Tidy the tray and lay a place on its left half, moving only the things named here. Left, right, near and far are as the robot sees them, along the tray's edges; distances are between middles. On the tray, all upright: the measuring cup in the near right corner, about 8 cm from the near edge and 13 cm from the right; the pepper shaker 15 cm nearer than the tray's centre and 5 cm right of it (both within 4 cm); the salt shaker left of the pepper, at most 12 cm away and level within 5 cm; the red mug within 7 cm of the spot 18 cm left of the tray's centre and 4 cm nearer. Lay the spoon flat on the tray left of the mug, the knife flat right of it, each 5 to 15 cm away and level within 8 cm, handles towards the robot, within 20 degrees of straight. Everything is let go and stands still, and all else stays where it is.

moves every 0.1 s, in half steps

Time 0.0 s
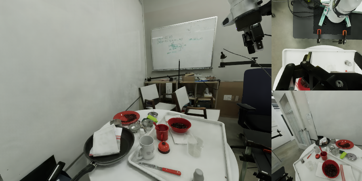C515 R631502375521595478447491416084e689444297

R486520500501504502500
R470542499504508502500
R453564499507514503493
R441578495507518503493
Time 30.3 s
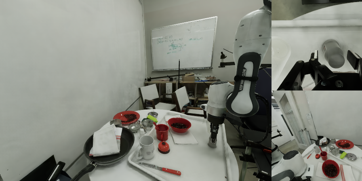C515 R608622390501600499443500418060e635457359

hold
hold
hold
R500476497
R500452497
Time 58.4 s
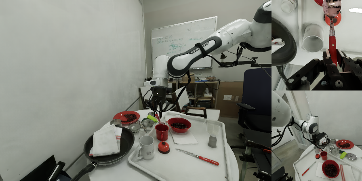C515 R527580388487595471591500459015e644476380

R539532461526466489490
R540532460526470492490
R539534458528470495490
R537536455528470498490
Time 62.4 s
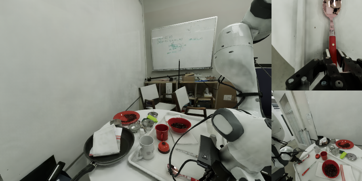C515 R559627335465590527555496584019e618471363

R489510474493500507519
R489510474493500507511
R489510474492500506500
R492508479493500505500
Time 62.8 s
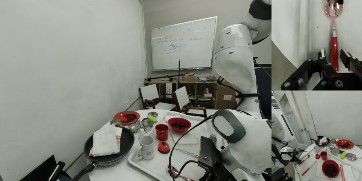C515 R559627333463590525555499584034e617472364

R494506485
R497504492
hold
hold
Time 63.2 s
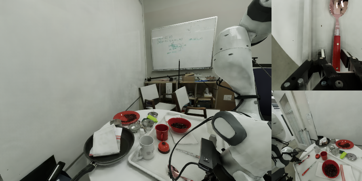C515 R558628331462590524555501584034e617473364

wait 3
R501476502
R501454502499502498500
R501444509494516495500
R500436522490530492500
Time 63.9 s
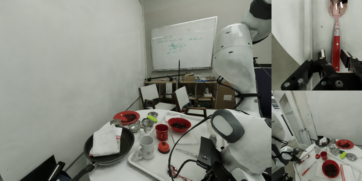C515 R558626331465591523559503581034e618471363

R500434546487538492500
R501436568485542493500
R500442588485540493500
R501448597485536493500
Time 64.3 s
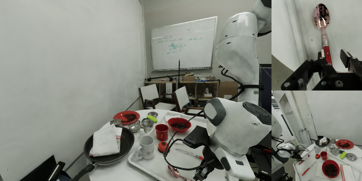C515 R556619340472593522575507566034e623465361

R502458594485530493500
R501464592488526494500
R500468590489524495500
R498468592491524497500
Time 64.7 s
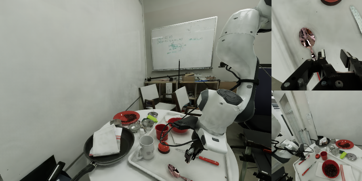C515 R555614354477595520585509552034e629462362

R500474566492516499500
R501474568492516499500
R500476573489520498500
R500474580489522498500
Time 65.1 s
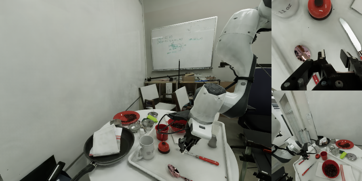C515 R554612365480596518590511541034e632462363

R498474589487524499500
R499474593486528500500
R500478580486526500500
R498478582485526503504
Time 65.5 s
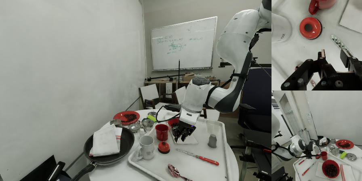C515 R553609379482597515596514526034e636462366

R496480578485528503500
R494484568485526503500
R490488570483528504500
R491490575481530504500
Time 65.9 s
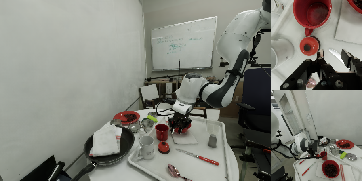C515 R552605392481597512598518508038e640462368

R492494566482526503500
R493496563482522503500
R495498552485520503500
R494500543487518502500
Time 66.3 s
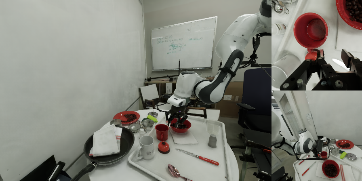C515 R551603403479597510597522493038e644465372

R495500535488514501500
R496500525488510501500
R497498519490508500500
R499500516490506500500
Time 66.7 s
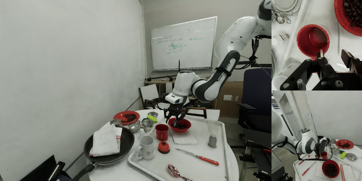C515 R550603409478597509596524485038e645467374

R502500513491504497500
R501500512491504497500
R501500512492504499500
R501500509492504499500
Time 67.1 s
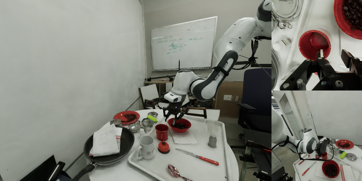C515 R550602412477597508595524481038e646468375

R502502503492500499500
R503502498493498497500
R503502493493498497500
R504502492493496497500
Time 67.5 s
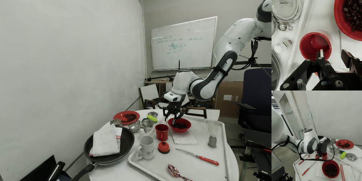C515 R549602413477597508595524479038e646469376

R504502492493496497500
R504502492493496497500
R504500495495498496500
hold
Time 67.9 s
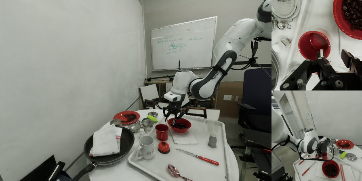C515 R550602412478597505595523480038e647469376

hold
hold
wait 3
R496524501
R490548500
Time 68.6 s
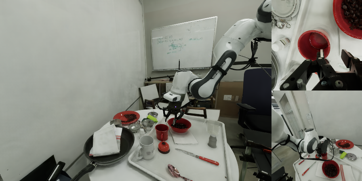C515 R550603412479598504595522480038e647470377

R484570501
R478584503
R475574505502500503491
R476560507503502505491
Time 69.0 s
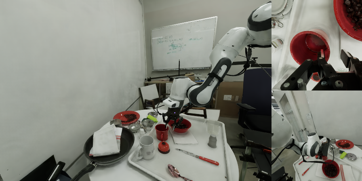C515 R549614411480598502596520481033e643476380

R481536511506502505493
R485518513506502505500
R488506511507504503500
R490500510507504503500
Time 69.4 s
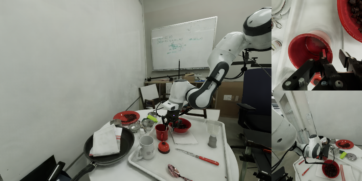C515 R548617411479598502596521481029e641479382

R492500506507502503500
R493500505507502503500
R495500503504502502479
R497498502503502500479
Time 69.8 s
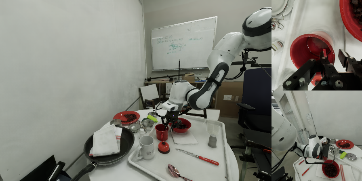C515 R547617412478598504596522480022e640479382

R500496503503502500476
R501494502501502502485
R504494502500500500491
R506494501500500500493
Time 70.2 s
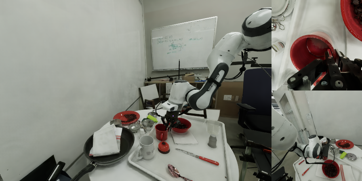C515 R546617412478597505595522480008e640479382

R504474499500500500493
R504452499500500500493
R504422499
R508398494
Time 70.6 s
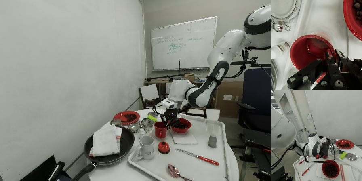C515 R545612413476597506595525479008e641477380

R515418490
R522446487498496494493
R525476483498496494493
R521492481495496493493
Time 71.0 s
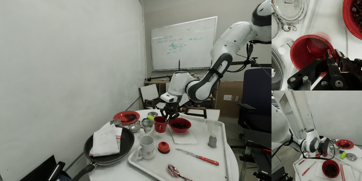C515 R545604414476597508595525479008e644472378

R517496483494496495493
R515496487495496496493
R510492490
R508492494
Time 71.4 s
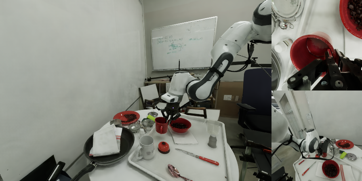C515 R546604412478597505595523480008e644471377

R505494497
R502496499
hold
hold
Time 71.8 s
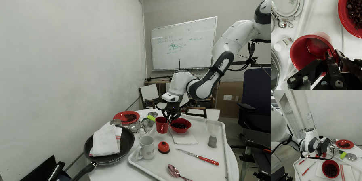C515 R547603412478597505596522481008e645470377

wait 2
R498498501500510500493
R499494498500518500493
R500488493500534500493
R500482486502546499493
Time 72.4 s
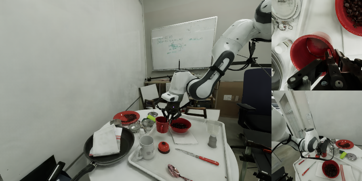C515 R547603411479598505593522472008e644469376

R501480473503552500493
R499478464503556500493
R502480450504558502493
R503482442504560502493
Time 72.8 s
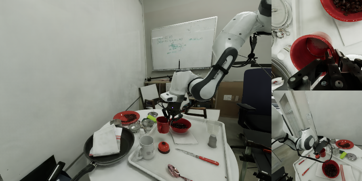C515 R548601405482598510583520448008e639464369

R507486429504560502493
R509488418506560501493
R510492413507556503493
R510494410507552503493
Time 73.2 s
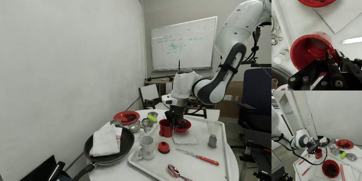C515 R549601392488598515565519426008e633458359

R509494425506542505493
R509498428506540505493
R507502427506540505493
R507504429503538505493
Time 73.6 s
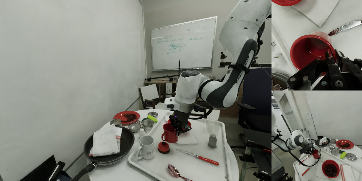C515 R550601379492598518548520415008e629454351

R505506423503540505493
R506508421505544504493
R506506442505536504493
R506508442506540501493
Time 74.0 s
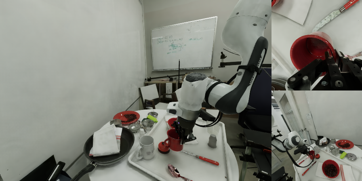C515 R551603367494598519530520407008e626453345

R507512444506546501493
R509518443506552501493
R508522441506554501493
R505526448506556501493
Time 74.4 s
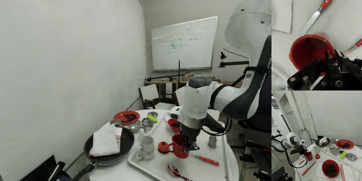C515 R553605357500598520506520402008e623453341

R504530456506558501493
R502536467504558499493
R500540476502556499493
R495538486502542499493
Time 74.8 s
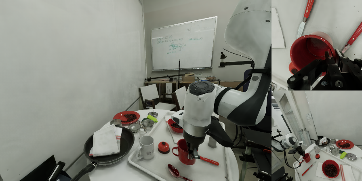C515 R555608350505598521480522405008e620453339

R489538495502536499493
R487538502502534499493
R485532503502526499493
R485532503502516499493
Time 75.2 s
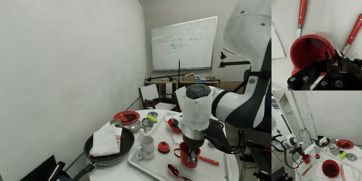C515 R555611350508598520466521408008e618455339

R485534503503510500493
R488536504503506500493
R486534505
R485532503
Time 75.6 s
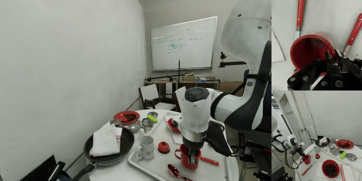C515 R555613350510598519464522409008e616456339

R483530504
R482528505504502502528
R482524505502500503528
R482522505502500503527
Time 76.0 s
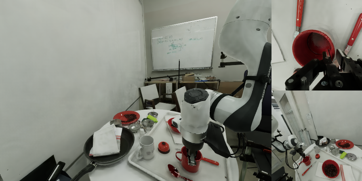C515 R555614350510598520463522410021e615457340

R483520504501500502518
R485522503501500502510
R485522503
R487520502
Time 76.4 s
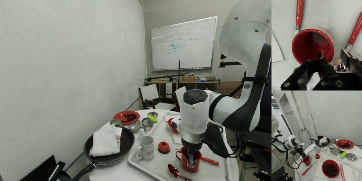C515 R554615350510597520464522410035e615458340

R490516500
R493510500
R497504500
hold
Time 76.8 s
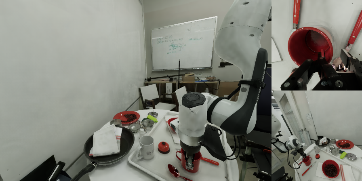C515 R553617350510598520463522410035e613460341

R500496500
R502494499
R502494499
R503494500
R503494500
R503494500
R503494500
R503494500
R503496500
R503496500
R504498499
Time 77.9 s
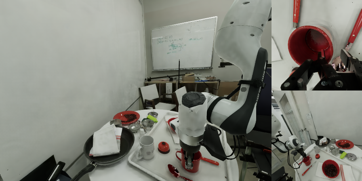C515 R553617350509598520463522410035e613460341

R504498499
R506498498
R504500499
hold
hold
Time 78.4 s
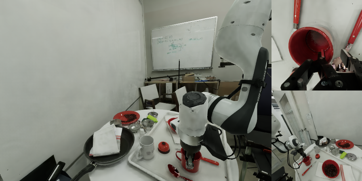C515 R553616350509597520463522410035e614459340

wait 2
R498478494
R496456491
R489418491498502501500
R484388494496502501500
R472398522493502500508
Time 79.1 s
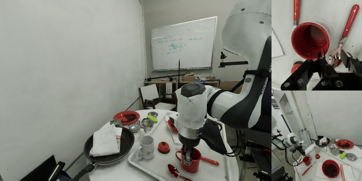C515 R549606349507598519461520410036e618455338

R465420548493502500508
R462450565490504500506
R454478574490504500500
R445496575489502498500
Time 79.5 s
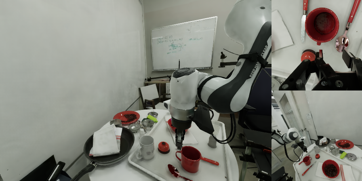C515 R544596359505598517458517411043e623451338

R437508573489502498500
R434520573489500498505
R430528575488500496505
R432534577488500496500
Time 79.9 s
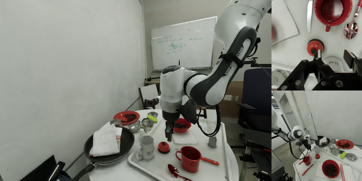C515 R537595370505599515456515411048e621455343

R428536579489502498500
R428536582487502499500
R429536581487502499500
R431536582487502499505
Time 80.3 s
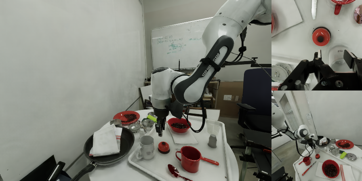C515 R529597382504599512455512412048e617461350

R431538582489502498505
R431538582489502498500
R428540582489502498500
R428542582487500499500
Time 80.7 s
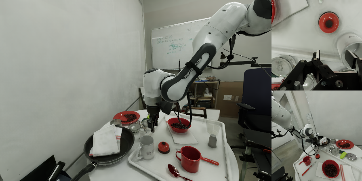C515 R521599394503599510453510412053e612469356

R429542584487500499500
R434544580487502499505
R439546574488502501505
R446544562488502501500
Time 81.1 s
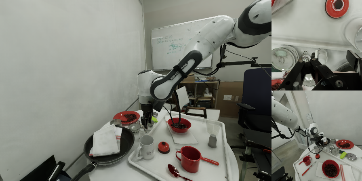C515 R513601405503600508452508413058e608479361

R453542552490502500500
R461538542490500500500
R467538533490500500500
R474536525490500500500
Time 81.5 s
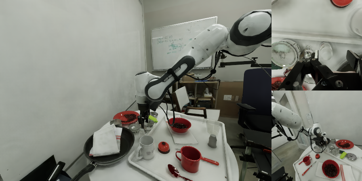C515 R509604411502600506451506413058e606486363

R477536519490502500500
R479534515490502500500
R480534514490500500500
R480532514490500500500
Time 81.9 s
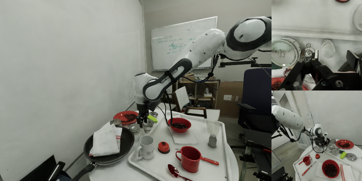C515 R507605414501600504450504414058e604491364

R484532511490500500500
R486528507490500500500
R488526504493500500500
R490524500493498500500
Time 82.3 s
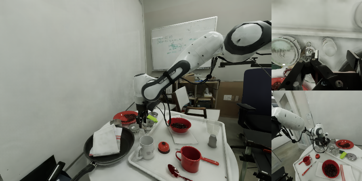C515 R506607415501600504449503414058e604493365

R493522497493498500500
R493520497493498500500
R493520497493498500500
R493518500494500499500
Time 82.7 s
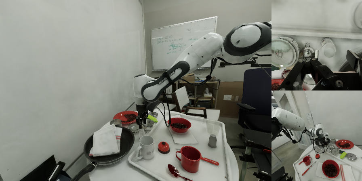C515 R505608414501600502450502413058e603494365

R494512502
R495506503
R497500502
R498496501
